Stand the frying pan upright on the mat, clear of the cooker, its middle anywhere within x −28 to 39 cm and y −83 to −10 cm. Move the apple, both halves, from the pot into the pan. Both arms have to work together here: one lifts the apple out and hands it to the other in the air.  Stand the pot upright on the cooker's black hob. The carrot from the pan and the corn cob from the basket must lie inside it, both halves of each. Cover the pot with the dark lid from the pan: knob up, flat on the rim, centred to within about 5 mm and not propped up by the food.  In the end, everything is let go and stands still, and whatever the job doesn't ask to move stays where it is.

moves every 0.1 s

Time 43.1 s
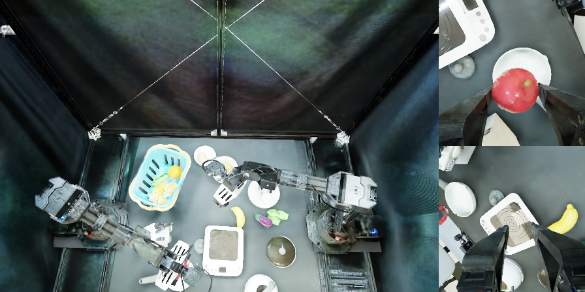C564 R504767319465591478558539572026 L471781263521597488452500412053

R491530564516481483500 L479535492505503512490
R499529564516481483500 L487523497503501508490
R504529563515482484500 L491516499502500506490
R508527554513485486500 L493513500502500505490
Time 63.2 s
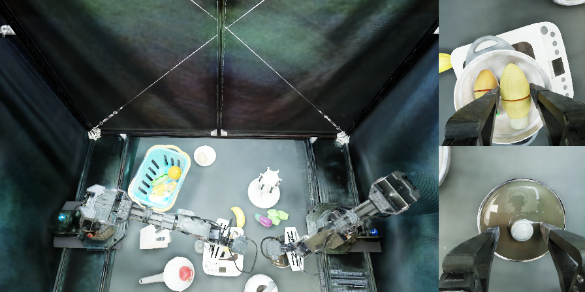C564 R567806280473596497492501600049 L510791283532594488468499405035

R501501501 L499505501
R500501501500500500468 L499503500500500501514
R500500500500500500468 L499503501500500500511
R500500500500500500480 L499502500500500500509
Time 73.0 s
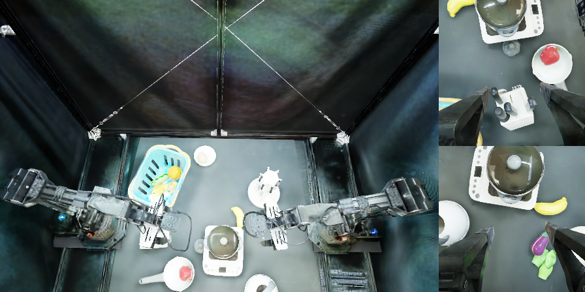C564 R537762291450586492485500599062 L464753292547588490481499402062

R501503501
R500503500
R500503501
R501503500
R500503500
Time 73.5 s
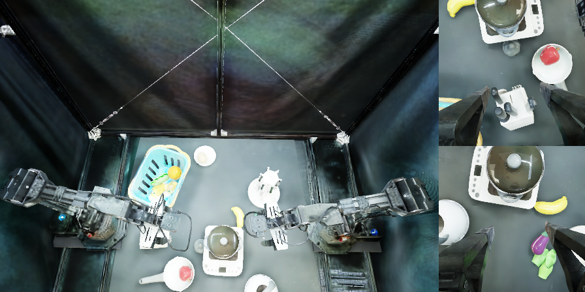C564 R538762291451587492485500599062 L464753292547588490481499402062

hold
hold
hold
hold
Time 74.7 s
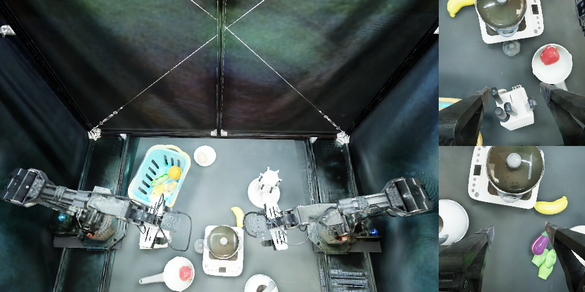C564 R537762291451587492485500599062 L464753292547588490481499402062

done
